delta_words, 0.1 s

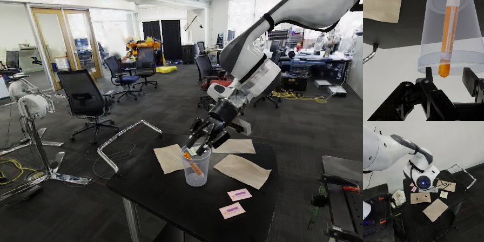R 21 336 530, -68 57 -47, 57 1 -82, 43. Camera 456, -2 42 91, 100 5 0

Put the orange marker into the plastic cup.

R right 2 near 2 tipaway 0 close 1
